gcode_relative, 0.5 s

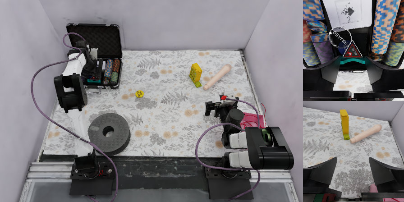R 320 -290 95, 98 11 -15, 13 -99 9, 91. L 525 373 47, 39 -2 -92, -8 -100 -1, 70. Camera -181 22 943, 51 1 -86, 0 -100 -2

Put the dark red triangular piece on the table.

T2 G91 G1 X-0.1 Y-0.5 Z0.5 A0.0 B0.0 C0.0 S70.6
